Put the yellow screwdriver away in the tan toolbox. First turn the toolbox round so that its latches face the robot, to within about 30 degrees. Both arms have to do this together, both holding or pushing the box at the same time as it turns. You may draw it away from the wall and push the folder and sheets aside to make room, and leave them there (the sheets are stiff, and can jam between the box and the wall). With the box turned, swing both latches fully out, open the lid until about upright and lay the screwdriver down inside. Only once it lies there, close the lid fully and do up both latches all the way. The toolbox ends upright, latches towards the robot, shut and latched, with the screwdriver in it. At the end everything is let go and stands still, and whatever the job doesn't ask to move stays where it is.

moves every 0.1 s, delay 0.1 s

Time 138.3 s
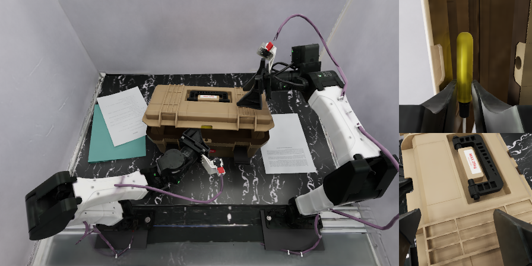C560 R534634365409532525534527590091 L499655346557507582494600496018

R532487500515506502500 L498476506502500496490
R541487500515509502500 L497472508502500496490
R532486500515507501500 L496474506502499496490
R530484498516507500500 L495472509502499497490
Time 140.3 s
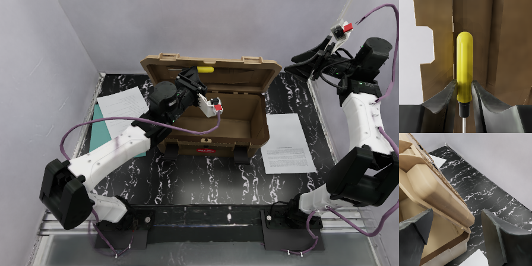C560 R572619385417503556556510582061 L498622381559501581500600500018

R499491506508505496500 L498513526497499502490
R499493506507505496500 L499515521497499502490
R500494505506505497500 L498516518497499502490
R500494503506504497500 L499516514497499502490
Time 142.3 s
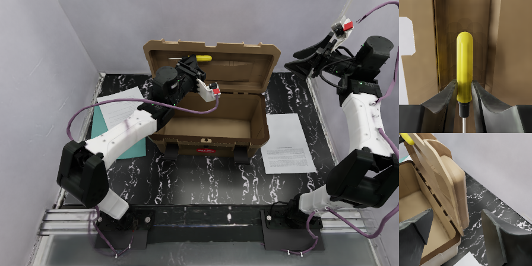C560 R572617387420502560560503580061 L497625394558502582499600499018

L499506499
L499506499
L499505499
L499505500
L500503499
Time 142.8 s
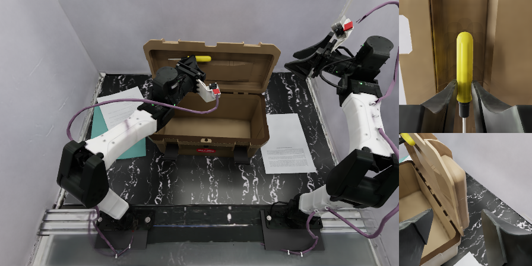C560 R572617387420502560560503580061 L496626395557503582498600498018

hold
hold
L500498499
L500497499
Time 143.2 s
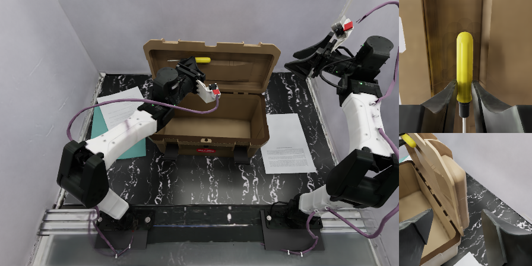C560 R572617387420502560560503580061 L496627395556504583498600496018

L500497499
L501497499
L501497499
L500497499
L500497499
L501500497497500500490
L503504495493500499490
L504511491485499498490
L507513487480497497490
L510512483476497496490
L510508481475496495490
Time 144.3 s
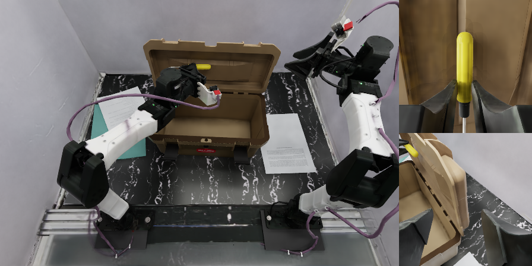C560 R572617387420502560560503580061 L497634393555516582498598481018

L508511481473495495490
L506517481472495496490
L506523481471495497490
L508530481469495498490
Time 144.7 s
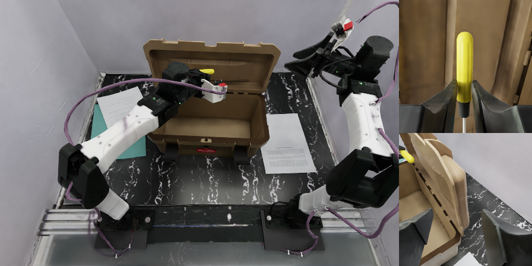C560 R572617387420502560560503580061 L500635388554532578505591460018

L510535482468495499490
L511538481467495499490
L512539479467496499490
L513538477467497498490
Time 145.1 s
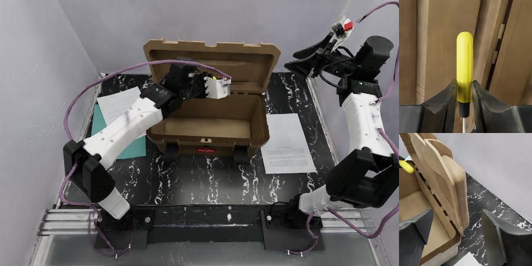C560 R572617387420502560560503580061 L501641384551550570511577437018

L515538475468498497490
L517538473468498497490
L519540471468498497490
L522539470468498497490
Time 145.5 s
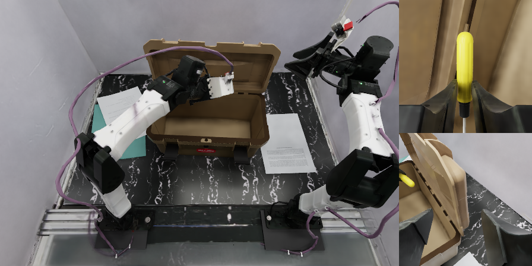C560 R572617387420502560560503580061 L504651380549566557517557419018

L523541469468498497490
L524541468467498496490
L524543468469499496490
L524544469470499496490
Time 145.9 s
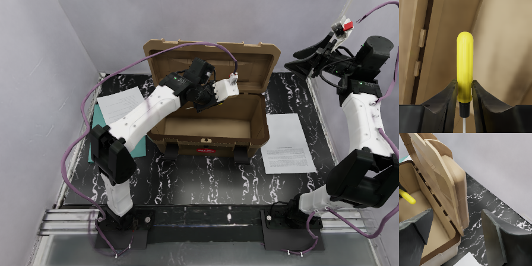C560 R572617387420502560560503580061 L509662374549578539522532408018

L520535473476500497490
L520536478480500497490
L519537482483500497490
L520542484485501497490
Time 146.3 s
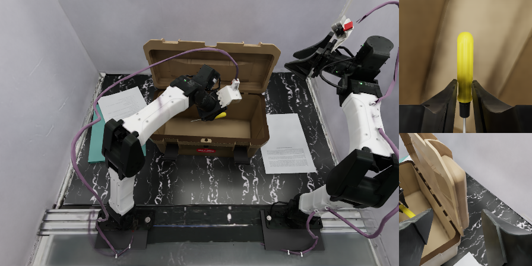C560 R572617387420502560560503580061 L513673369550583523526511404018

L517537487488502498490
L516542490491502498490
L516543494494503498490
L516546496496503497490
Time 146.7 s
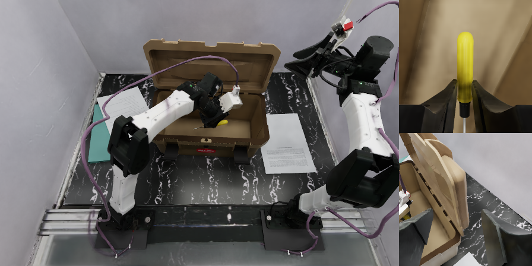C560 R572617387420502560560503580061 L515684366550585516528502404018

L515536497497503498490
L514533498498503498490
L514527498499503497490
L514526498499503497490
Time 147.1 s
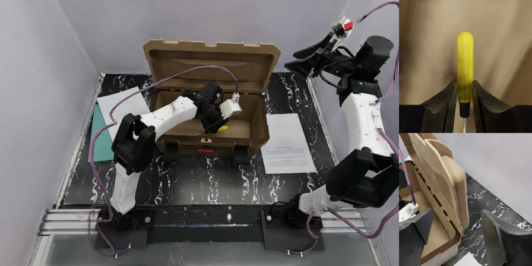C560 R572617387420502560560503580061 L517694367550585515528500404018

L512528496498503498490
L511523495498504499490
L510520494498504499490
L509517494498504499490
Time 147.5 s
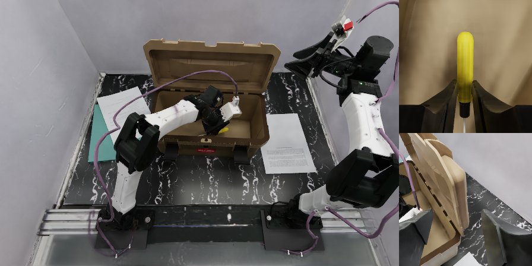C560 R572617387420502560560503580061 L518699368551585515528500404018

L509518494498503499490
L508520493497503499490
L507518492497503500490
L507518492497504500490
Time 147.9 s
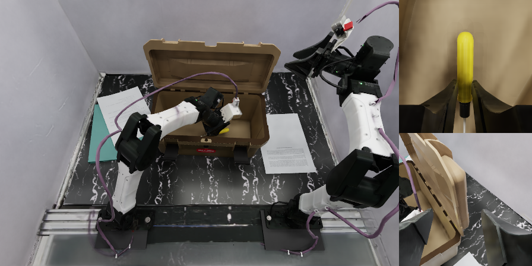C560 R572617387420502560560503580061 L518702368552584516528501404018

L507517492497504500490
L507516492497504500490
L506515491497504500490
L506513491497504500490
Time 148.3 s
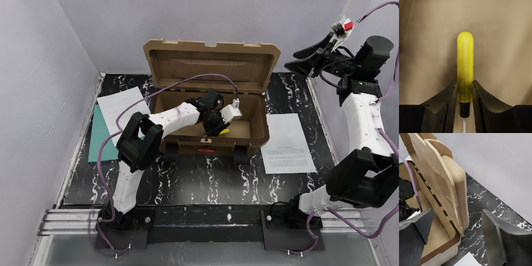C560 R572617387420502560560503580061 L519704368552584516528501404018

L506511491497504500490
L506510491497504500490
L506510491497504500490
L505509492498503500490
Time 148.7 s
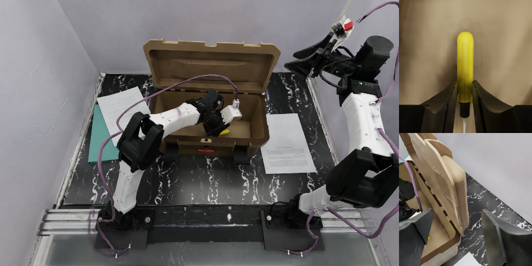C560 R572617387420502560560503580061 L519705368552584515528500404018

L503506494
L501502497
hold
L500498501
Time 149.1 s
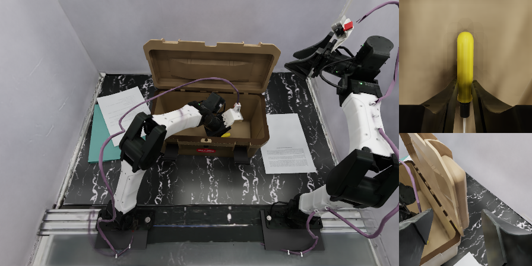C560 R572617387420502560560503580061 L520707366552585512526498403018

L499498501
L499499501
hold
hold
hold
L499498501
L499498501
L499498501
L499498501
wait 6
L500500501500500500517
L500501501500500500517
L499488498500500500516
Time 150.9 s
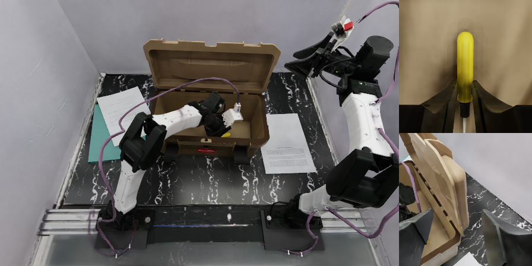C560 R572617387420502560560503580061 L520707366552584512526498403025

L498475495
L496460495
L495446496
L496435499
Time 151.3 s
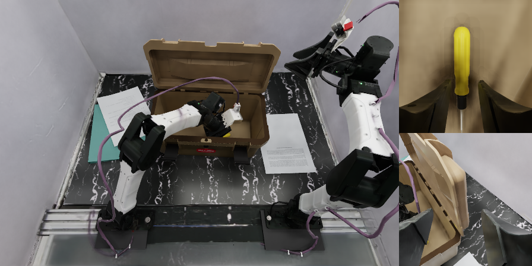C560 R572617387420502560560503580061 L519704365551585511526497403034

L497447499
L494452495
L490456492
L489452492
